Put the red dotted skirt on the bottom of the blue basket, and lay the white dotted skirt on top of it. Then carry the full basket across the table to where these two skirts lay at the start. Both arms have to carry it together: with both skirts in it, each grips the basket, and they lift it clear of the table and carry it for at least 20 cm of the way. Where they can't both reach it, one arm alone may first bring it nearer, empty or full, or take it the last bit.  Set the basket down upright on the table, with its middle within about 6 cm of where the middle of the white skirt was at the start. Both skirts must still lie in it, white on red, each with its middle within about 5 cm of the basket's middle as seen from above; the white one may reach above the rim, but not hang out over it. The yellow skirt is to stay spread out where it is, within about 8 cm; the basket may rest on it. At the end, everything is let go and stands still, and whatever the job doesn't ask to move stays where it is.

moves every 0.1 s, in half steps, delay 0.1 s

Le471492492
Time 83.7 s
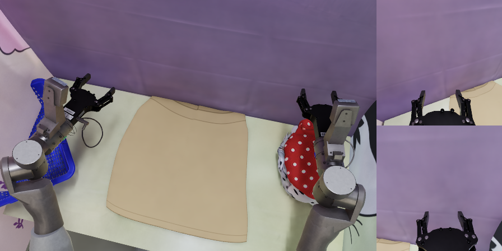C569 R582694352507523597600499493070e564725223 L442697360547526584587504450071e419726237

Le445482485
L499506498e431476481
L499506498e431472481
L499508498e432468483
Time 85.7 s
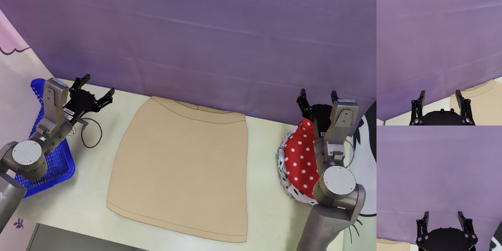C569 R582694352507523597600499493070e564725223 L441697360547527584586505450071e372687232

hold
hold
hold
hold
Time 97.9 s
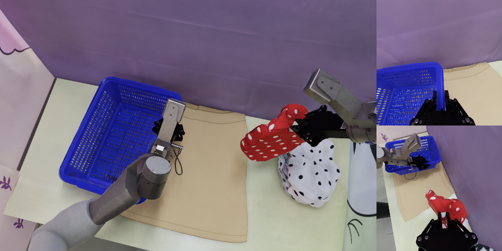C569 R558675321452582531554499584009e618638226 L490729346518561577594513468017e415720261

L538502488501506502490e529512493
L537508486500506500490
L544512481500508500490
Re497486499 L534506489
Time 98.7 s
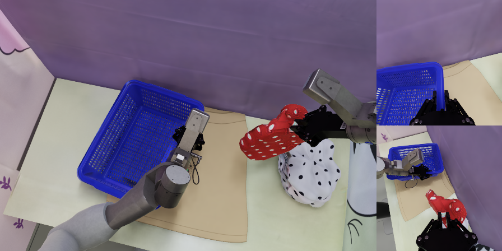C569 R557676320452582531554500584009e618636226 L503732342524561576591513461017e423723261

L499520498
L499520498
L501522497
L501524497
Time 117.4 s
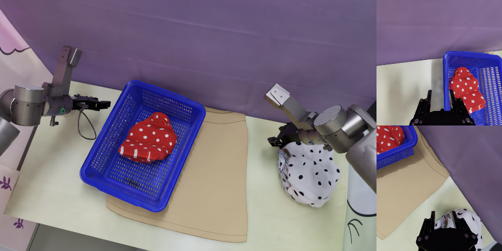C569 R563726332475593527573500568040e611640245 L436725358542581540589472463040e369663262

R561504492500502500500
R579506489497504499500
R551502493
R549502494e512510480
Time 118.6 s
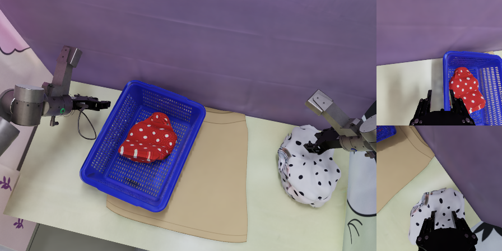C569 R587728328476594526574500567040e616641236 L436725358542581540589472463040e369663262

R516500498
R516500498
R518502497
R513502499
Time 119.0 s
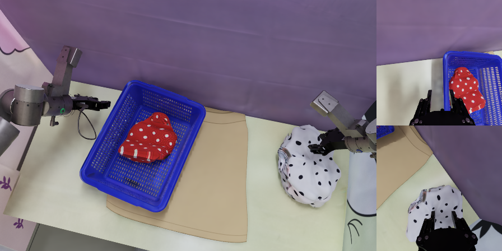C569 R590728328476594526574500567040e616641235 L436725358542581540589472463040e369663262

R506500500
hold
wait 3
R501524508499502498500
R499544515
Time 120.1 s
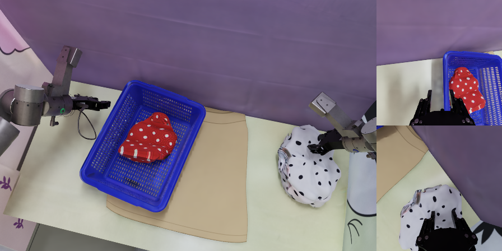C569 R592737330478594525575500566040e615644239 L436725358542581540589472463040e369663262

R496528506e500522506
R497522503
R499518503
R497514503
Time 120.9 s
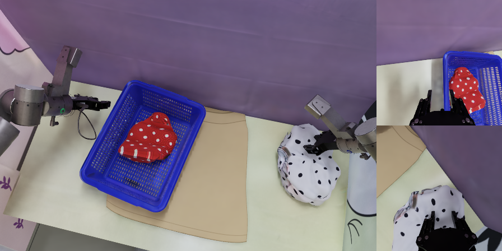C569 R591742332477594527575500566040e615648241 L436725358542581540589472463040e369663262

R499516492497502499460
R502514489497500499472
R503512492497500499491
R502510493497500499491
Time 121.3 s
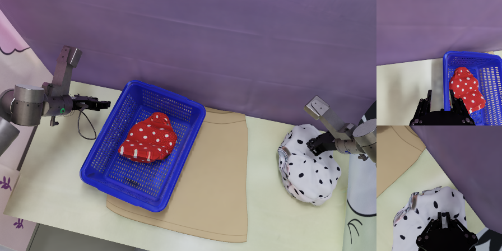C569 R591743332477593527575499566010e615649241 L436725358542581540589472463040e369663262

R502510493497500499491
R502508493
R502506493
R500506496
R500506496
R502506495
R502506495
R500506496
R500506496
R500506496
R502506495
R502506495
R500506496
R500506496
R500506496
R500506496
R500484496498498501491
R500464496501496502491
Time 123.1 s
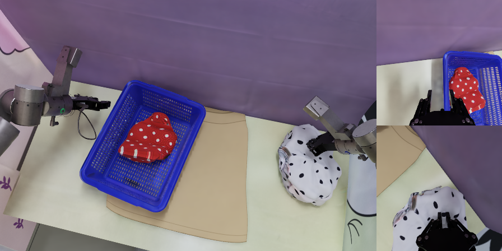C569 R591743331477594526575500566010e615648240 L436725358542581540589472463040e369663262

R497430499506492504491
R491404505509490507491
R479388506511488506491
R470382505514486508491
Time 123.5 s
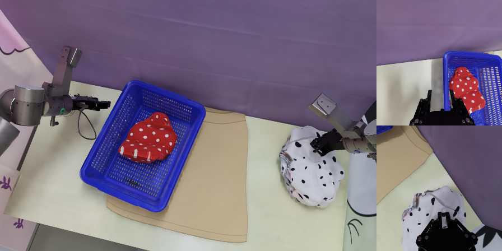C569 R590732329473593525571502570010e616645236 L436725358542581540589472463040e369663262

R453384501512486508491e511486466
R446388499512488508491e508492469
R430394497512488510491
R428398491512488510491
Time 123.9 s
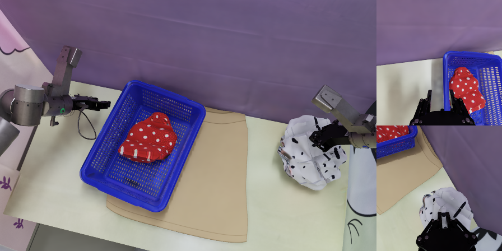C569 R579711327465589528564502576010e618641230 L436725358542581540589472463040e369663262

R423400489512488510491
R425402488512488508491
R425402488512488508491
R427402489512488508491
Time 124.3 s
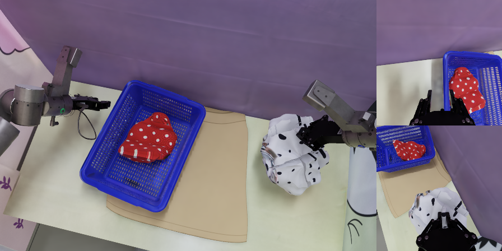C569 R565694323457586529559502581009e618638228 L436725358542581540589472463040e369663262

R436414490509488507491
R443424492509490507491e497496503
R466452496508494503491e501502502
R485476499505496502491
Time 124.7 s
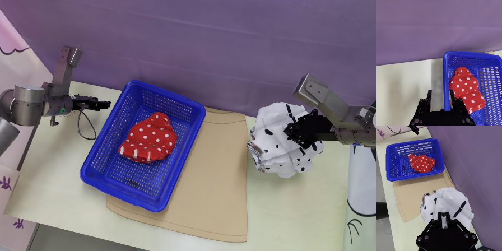C569 R555682321452582530554501584009e617636227 L436725358542581540589472463040e369663262

R496490501
R497488503
R498488505
R498488505
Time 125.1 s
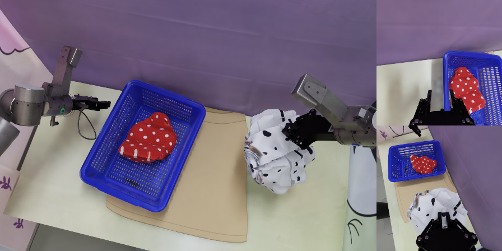C569 R555682321452582530553501584009e617637227 L436725358542581540589472463040e369663262

R497490503
R498494501
R498496501
hold
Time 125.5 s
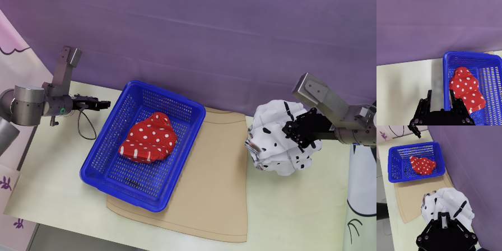C569 R554681321452582530553500585009e617636227 L436725358542581540589472463040e369663262

hold
hold
hold
hold
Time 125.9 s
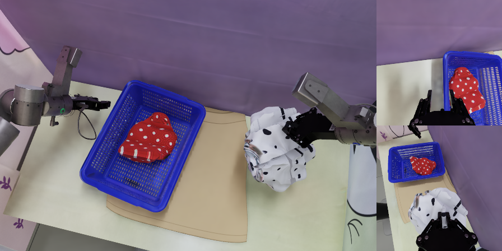C569 R554681321451582530553500585009e617636227 L436725358542581540589472463040e369663262

hold
hold
hold
hold
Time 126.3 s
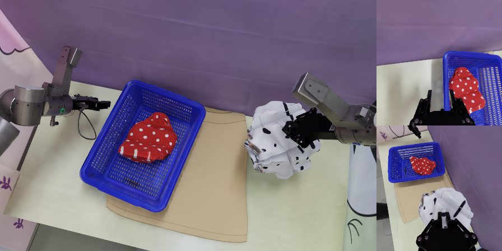C569 R554681321451582530553500585009e617636227 L436725358542581540589472463040e369663262

hold
hold
hold
hold
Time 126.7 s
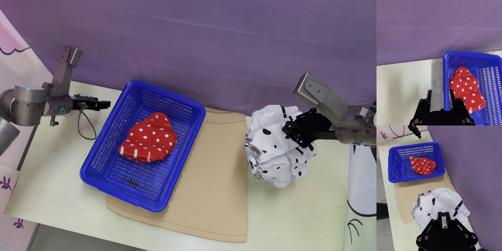C569 R554681321451582530553500585009e617636227 L436725358542581540589472463040e369663262

hold
hold
hold
hold
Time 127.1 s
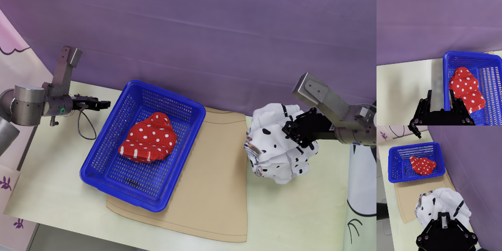C569 R554681321451582530553500585009e617636227 L436725358542581540589472463040e369663262

hold
hold
hold
hold
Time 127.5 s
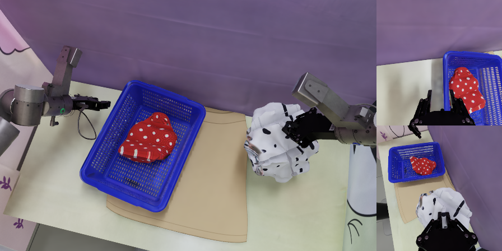C569 R554681321451582530553500585009e617636227 L436725358542581540589472463040e369663262

hold
hold
hold
hold
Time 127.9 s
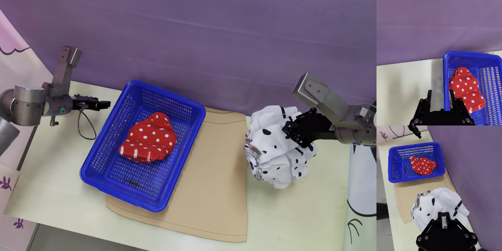C569 R554681321451582530553500585009e617636227 L436725358542581540589472463040e369663262

hold
hold
hold
hold
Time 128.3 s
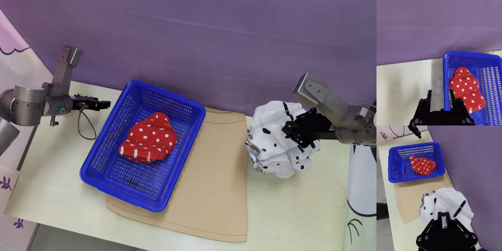C569 R554681321451582530553500585009e617636228 L436725358542581540589472463040e369663262

hold
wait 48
R474500499
R445500497
R426502492
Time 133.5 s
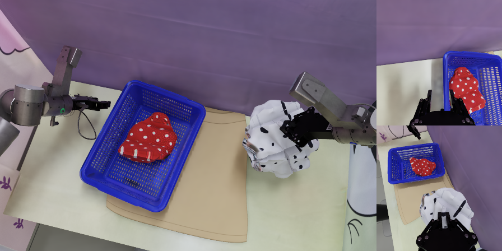C569 R549680321452582531554500584009e617636229 L436725358542581540589472463040e369663262

R424502493
R423502495
R454502496
R453504494501500502492
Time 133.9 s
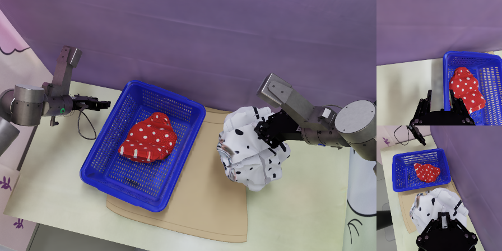C569 R537680321451582531553500585009e615635235 L436725358542581540589472463040e369663262

R441502497
R422504491
R448502494e481478524
R448504494e479474523
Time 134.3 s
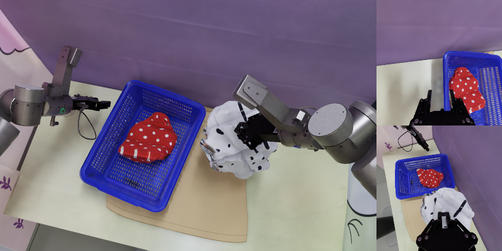C569 R524681320450581531553501585009e611634241 L436725358542581540589472463040e369663262

R442502499
R424502493
R448502494
R449502496
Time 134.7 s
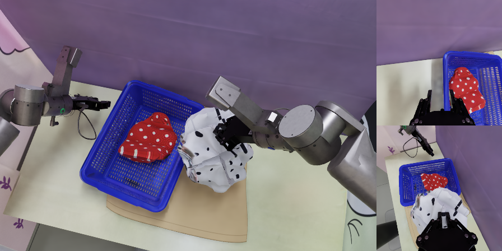C569 R512681319451581531554500584009e606630247 L436725358542581540589472463040e369663262

R437502498e466470528
R423502495501498502492e456464532
R454502498
R454502498
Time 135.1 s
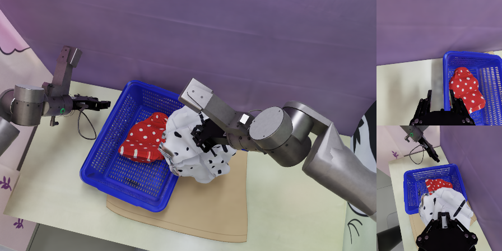C569 R501681319450580532554500584009e600626253 L436725358542581540589472463040e369663262

R440502499
R423502495
R448498498
R450500498
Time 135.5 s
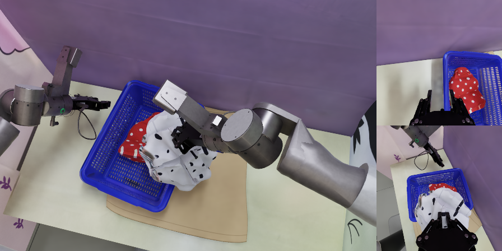C569 R489681318450581531553500585009e591623259 L436725358542581540589472463040e369663262

R438502500e454482524
R422506493503500501492
R452506497
R457520495500506500492
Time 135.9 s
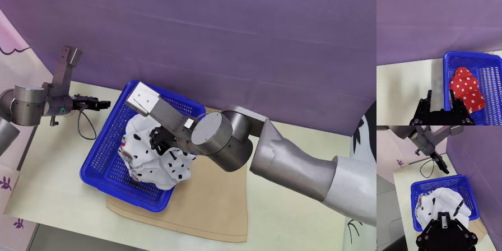C569 R478682317449580532554500584009e583621263 L436725358542581540589472463040e369663262

R448530498500512500492
R436542490499510498492
R461530493e466522528
R481544496500510500492e481538529
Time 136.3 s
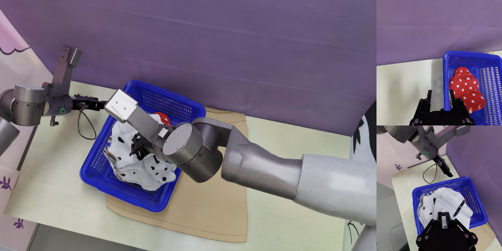C569 R468687316452580536559499581009e575621268 L436725358542581540589472463040e369663262

R485562499499520503492
R482580487496522500492
R490556491497514497492
R500550511497514497492e488560526
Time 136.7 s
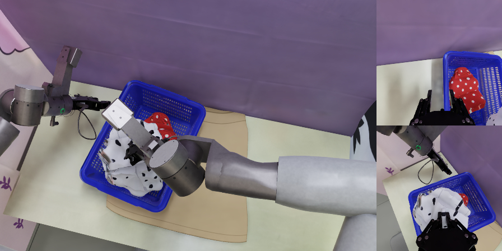C569 R464697316456580542569500572009e570627273 L436725358542581540589472463040e369663262

R507554534497522499492e490580530
R504566533494526500492
R507558540496524500492
R514554548495524498492e483570517
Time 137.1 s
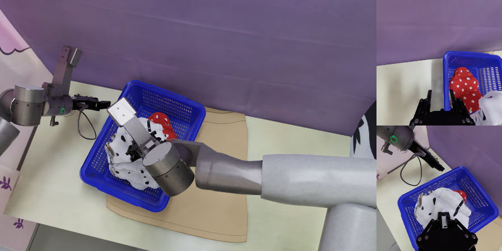C569 R465707323464581547579500561009e566638278 L436725358542581540589472463040e369663262

R517554556495524498492e485582516
R506540532494516500492
R506540528496514500492
R508540531497516497492e482556505
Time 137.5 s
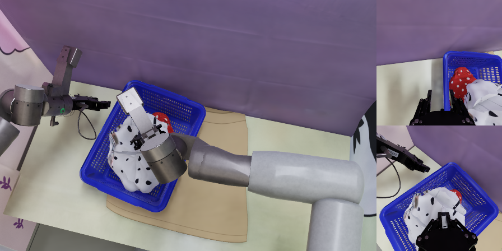C569 R468716332472582550588501548009e563651280 L436725358542581540589472463040e369663262

R512546532497516497492e482564505
R503540520494512500492
R505528513496508500492
R506524510497506499492
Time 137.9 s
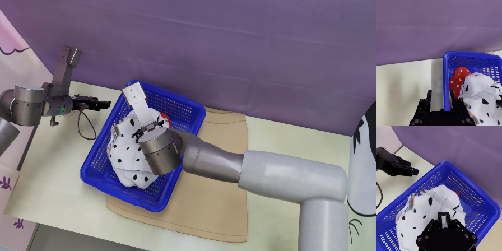C569 R469723338477583550592500540009e560658281 L436725358542581540589472463040e369663262

R508524510497506499492e493532498
R507526508497506497492e493536498
R503526501496506500492
R503524501
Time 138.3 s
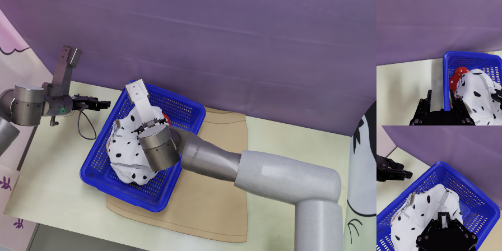C569 R470725340480584551593500536009e558662281 L436725358542581540589472463040e369663262

R503524503497504497492
R504524505497504497492
R502520499
R504512499497502499532
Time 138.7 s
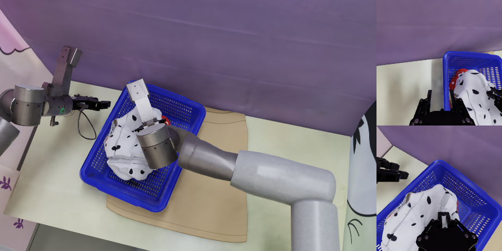C569 R471728341482584550594500534009e557664281 L436725358542581540589472463040e369663262

R502506499499500498532e499512498
R502504499500500500526e501512497
R499504498498500501507
R502504499
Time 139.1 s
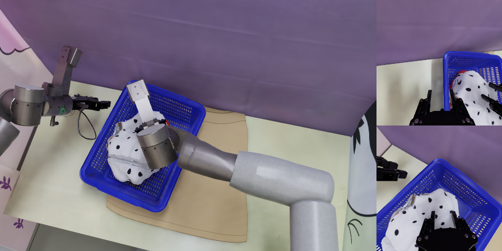C569 R471729341482585550594500534040e557665281 L436725358542581540589472463040e369663262

hold
hold
hold
hold
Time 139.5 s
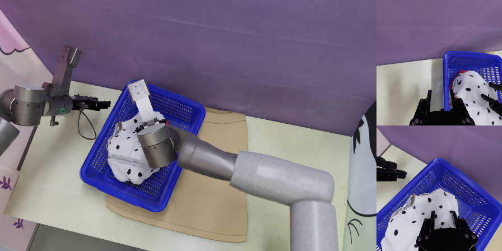C569 R471729341482585550594500534040e557665281 L436725358542581540589472463040e369663262

hold
hold
hold
hold
